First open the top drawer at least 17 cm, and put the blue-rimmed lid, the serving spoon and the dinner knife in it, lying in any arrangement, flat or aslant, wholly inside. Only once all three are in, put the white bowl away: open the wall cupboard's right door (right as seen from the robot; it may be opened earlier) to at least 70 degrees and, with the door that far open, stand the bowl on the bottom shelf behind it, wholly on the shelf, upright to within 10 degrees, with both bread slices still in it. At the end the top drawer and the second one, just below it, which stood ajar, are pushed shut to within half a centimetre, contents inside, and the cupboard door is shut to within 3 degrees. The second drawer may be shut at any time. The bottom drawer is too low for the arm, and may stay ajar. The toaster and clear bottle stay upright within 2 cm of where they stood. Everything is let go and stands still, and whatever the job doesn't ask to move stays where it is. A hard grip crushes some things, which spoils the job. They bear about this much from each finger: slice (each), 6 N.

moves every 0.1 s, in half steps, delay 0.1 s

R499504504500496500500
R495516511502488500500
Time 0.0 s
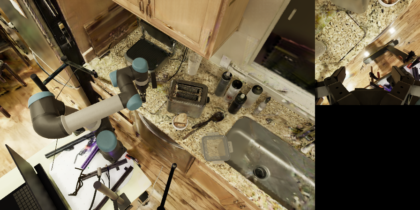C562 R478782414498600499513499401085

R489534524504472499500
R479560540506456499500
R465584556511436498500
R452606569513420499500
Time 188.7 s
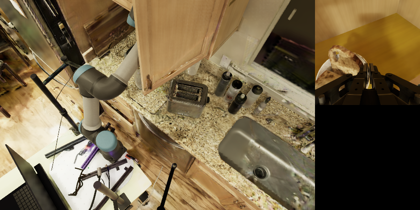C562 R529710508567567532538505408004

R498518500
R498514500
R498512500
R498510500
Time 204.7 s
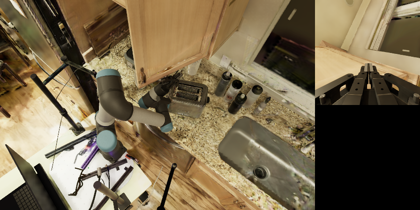C562 R530729417567429521567571522001

R468500542500490500499
R468500544500490500499
R470500545500490500499
R470500545500490502499
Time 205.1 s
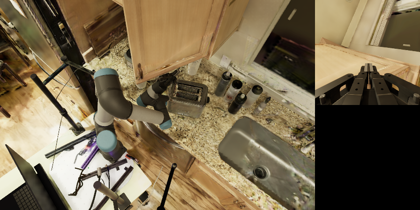C562 R526729422566429524567571524001

R474500541500490502499
R476500542500490502499
R478498544500488502499
R477498546500488500499
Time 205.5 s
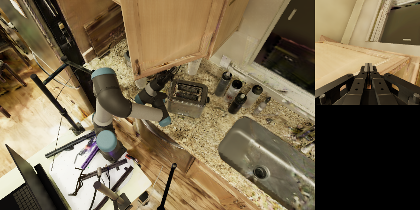C562 R523729427566430527565571527001

R477498548500488500499
R480500545500488500499
R482500545498488502499
R484502546497488503499
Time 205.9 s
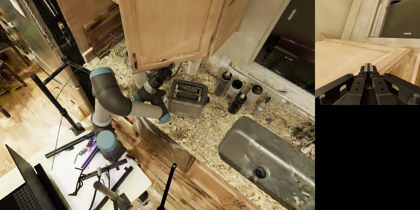C562 R521729432565430530564571530001

R485502548497488505499
R487502550497488505499
R487502548497488505499
R489500549496490507499
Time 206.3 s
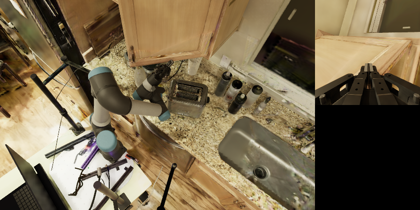C562 R519729437565431533561573532001

R489502549494490509499
R491502551493492513499
R490500553493492513499
R492498547493492513499
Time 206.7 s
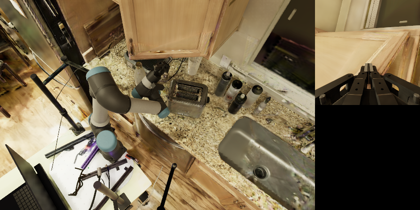C562 R518729443566435537557576532001

R494498548493494513499
R494498548491494512499
R495496550491494512499
R495496552491494512499
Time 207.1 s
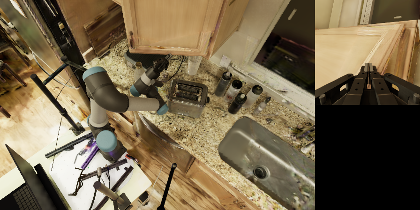C562 R518729448568440541552580531001

R496496548492494510499
R498496547494494511499
R500496547491494512499
R502496548491494512499
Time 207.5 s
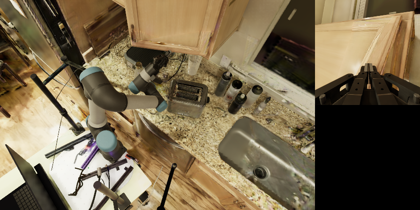C562 R518729454570445545547583530001

R503496550491494512499
R502496546491496512499
R504496546491496512499
R506496546491496512499
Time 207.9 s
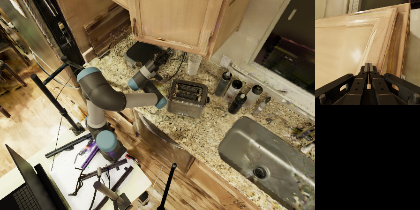C562 R518729460572450548541587527001

R508496549491494514499
R510496549491494514499
R509496543491494512499
R509496543491494512499
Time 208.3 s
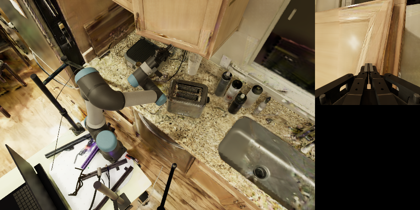C562 R520729465574457551536590524001

R511496543491494512499
R512496546491494514499
R514496550491494514499
R511498543491494512499
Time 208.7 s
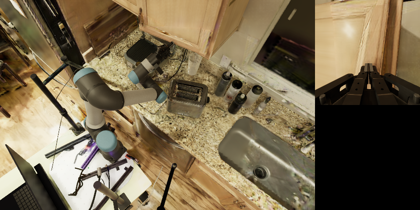C562 R522729470576463554530593522001

R508498537492494510499
R505498532494496509499
R505496526494496507499
R503496521497498505499
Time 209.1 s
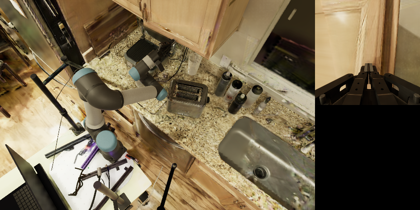C562 R523729474576469556525595519001

R504496517497498505499
R503496515497498505499
R505496515497498503499
R505496515497498503499
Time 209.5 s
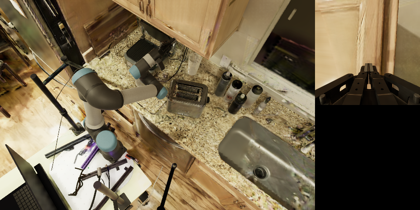C562 R524729476577471557523596517001

R502494511
R500496508
R499496506
R497496503
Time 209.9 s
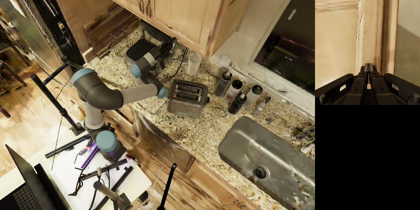C562 R525729477577473558522596516001

R491496496500498500540
R486496489500498500540
R481498484500498500540
R480500479500500500540
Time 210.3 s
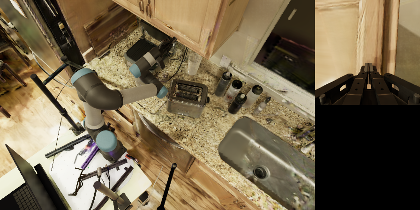C562 R524728477576473559521596516006

R480502477500500500540
R482502478500500500535
R484502478500500500520
R486502480500500500518
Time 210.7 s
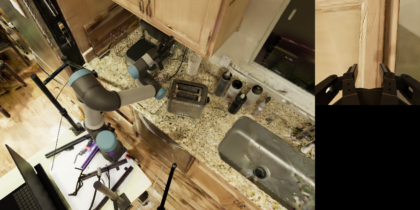C562 R522728475576473559521596516044

R487502483500500500513
R489502483
R491502484
R491502486
